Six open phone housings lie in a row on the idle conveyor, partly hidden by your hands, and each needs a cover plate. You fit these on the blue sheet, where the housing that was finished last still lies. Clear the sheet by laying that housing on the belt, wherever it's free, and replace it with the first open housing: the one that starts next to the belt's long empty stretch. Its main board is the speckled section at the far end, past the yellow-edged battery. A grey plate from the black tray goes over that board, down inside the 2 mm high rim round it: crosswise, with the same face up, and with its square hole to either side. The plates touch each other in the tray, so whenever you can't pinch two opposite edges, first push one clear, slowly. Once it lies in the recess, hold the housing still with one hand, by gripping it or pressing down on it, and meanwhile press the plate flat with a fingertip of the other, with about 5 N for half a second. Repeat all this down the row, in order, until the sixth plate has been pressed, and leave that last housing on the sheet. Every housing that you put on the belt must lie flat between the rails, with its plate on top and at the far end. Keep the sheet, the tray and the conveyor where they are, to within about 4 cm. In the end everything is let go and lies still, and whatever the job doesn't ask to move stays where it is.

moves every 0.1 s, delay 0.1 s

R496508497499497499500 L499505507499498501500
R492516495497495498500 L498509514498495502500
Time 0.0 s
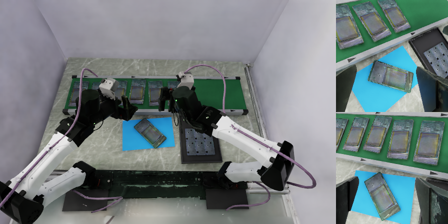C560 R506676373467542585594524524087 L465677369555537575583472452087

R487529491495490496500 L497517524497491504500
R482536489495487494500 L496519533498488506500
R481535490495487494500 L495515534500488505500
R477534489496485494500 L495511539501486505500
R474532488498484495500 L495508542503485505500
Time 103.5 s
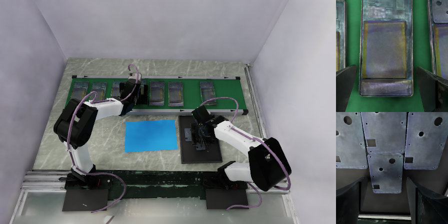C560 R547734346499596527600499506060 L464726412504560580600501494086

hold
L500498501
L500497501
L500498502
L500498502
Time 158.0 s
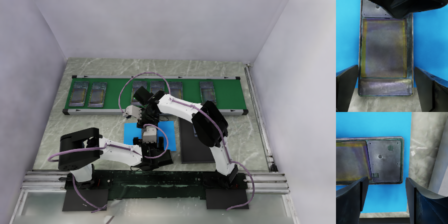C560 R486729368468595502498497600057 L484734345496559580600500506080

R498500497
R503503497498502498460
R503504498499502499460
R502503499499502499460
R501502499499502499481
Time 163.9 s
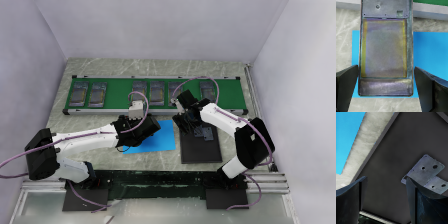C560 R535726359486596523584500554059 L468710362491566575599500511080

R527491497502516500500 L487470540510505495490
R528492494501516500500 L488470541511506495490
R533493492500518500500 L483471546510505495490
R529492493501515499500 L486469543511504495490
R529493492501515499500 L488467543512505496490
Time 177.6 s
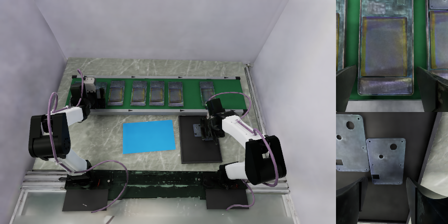C560 R559734354499596527600499509059 L411726404499561579600500501086

hold
hold
L501499501501500500477
L500499500501500500477
L500499500501500500482
L499499500501500500483
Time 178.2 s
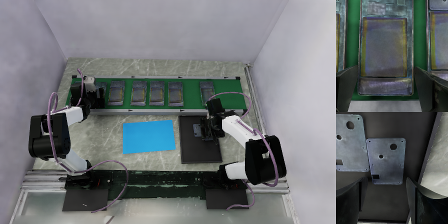C560 R559734354499596527600499509059 L411726404499561579600500501080

L500499500501500500483
L501499501501500500483
R500501500501501500478
R500501500501501500478
R499500500500501501483
R499501498500501501494
R500501498500501501494
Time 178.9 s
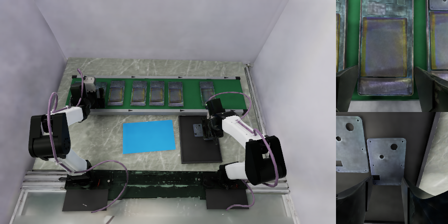C560 R559734354499596528600498509044 L411726404499561579600500501080

R500501498500501500494
R499501498 L500491500
R499501499499501500504 L499482500
R499501498 L504468497
L508455493
L509453495
R499495498 L520458490
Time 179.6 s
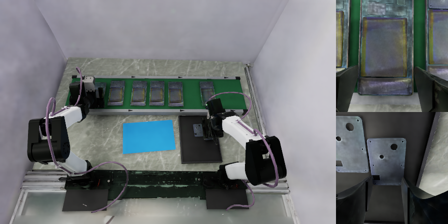C560 R559734354499596528600499509044 L412719402498561579600500502080

R499488498 L529472482
R499482498499501500490 L536484473498500499490
R499482498 L527491476
R493477501500497500504 L524498473497497499490
R487472505501493501500 L524502471497496499490
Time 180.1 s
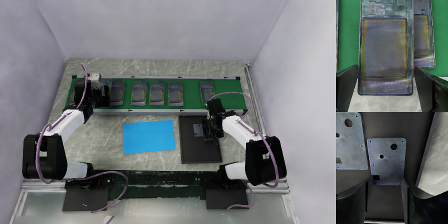C560 R559733353499596526600498509044 L423711397501559581600500499080

R482469507501490501500 L530503466497496500490
R484473505501491501500 L524500473498497499490
R480479503500489500500 L522498475499496499490
R478486501498487500500 L520500474499494500490
R472487503498483499500 L526503468499494501490
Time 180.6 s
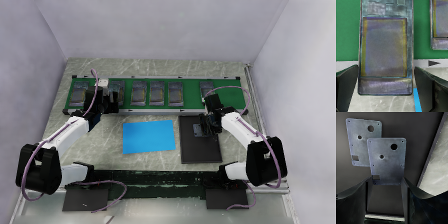C560 R553728356495596528598499521044 L436711387500560580600500500080

R478488504499487500500 L522503473499496501490
R477488505499486500500 L518502474499495500490
R477488505500486500500 L516502475499493501490
R471488508500483500500 L522503470499493501490
R476489506500486500500 L518503475499495501490
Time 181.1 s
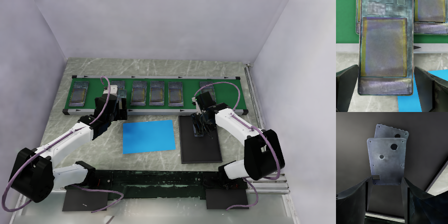C560 R547727358492596526593499536044 L447711378501560580600499499080

R476489506500486500500 L515503475499494501490
R475489507500485500500 L513502474499492502490
R469488509500482500500 L519501470500492503490
R474489507500486501500 L516500476500494502490
R475489506500486501500 L514498480500492502490
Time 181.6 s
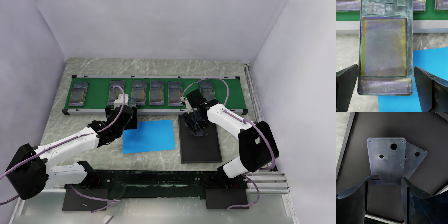C560 R539727361488596523585498552044 L460713367504562579600499496080

R475489505500485501500 L515496482501491502490
R469489507501482500500 L522495478502491502490
R473489505500485501500 L517495482502494502490
R474489504500485501500 L514498483502492503490
R474489505500485501500 L512500483502491503490
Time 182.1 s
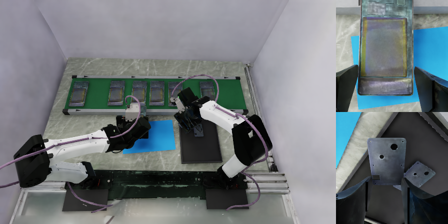C560 R532727363484596521576498565044 L470715358503563577600497498080

R469488507500483500500 L519501479503492504490
R474489503500486500500 L514499482503494504490
R474489502499485500500 L510504484504493504490
R474490501499484500500 L508508486504492504490
R470489504499482500500 L512512484505493505490
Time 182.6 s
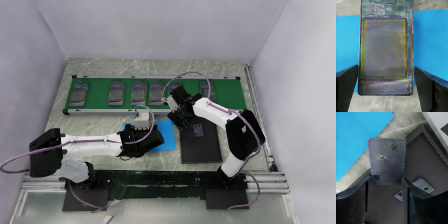C560 R524727366481596519564498577044 L479718351500564577600496502080

R463489504499477500500 L511519485504495505490
R459489502499474500500 L506521491505495504490
R456489500498472500500 L497517500506494504490
R455489497498471499500 L494513504507495504490
R456489494498470499500 L493509505507497504490
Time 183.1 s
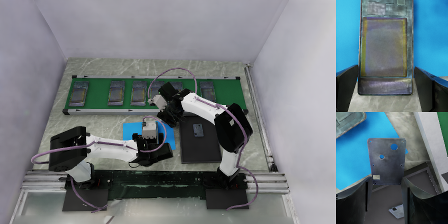C560 R509726371476596513537497593044 L486729345498565576600497505080

R458488492498470499500 L491507505507498504490
R471489490498478499500 L488505505506498506490
R474489489497480499500 L486503505506498507490
R478490489497482499500 L486500504506498507490
R476490490497483499500 L486499504506499507490
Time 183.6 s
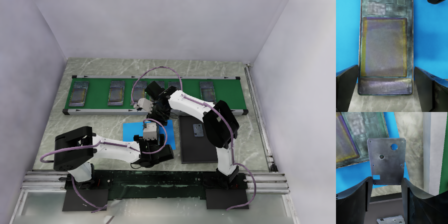C560 R499726371474596507514497599044 L487731345499565576600495506080

R480491490498486499500 L485498504506499507490
R483492488497488499500 L485499504506499508490
R486492489497489499500 L486498504505499507490
R486493490497490499500 L489498503504499506490
R486493490497491499500 L491499502502499505490
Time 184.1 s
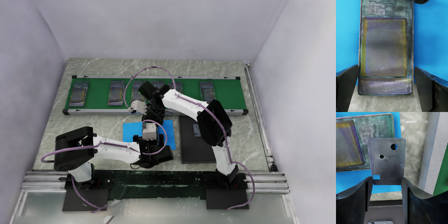C560 R494726372474596504501496600044 L485730346496562579600497507080

R489495489497493499500 L493500500501500504490
R491497489497495500500 L496501500
R493498489497496500500
R494497490498497500500
R495497490498497500500
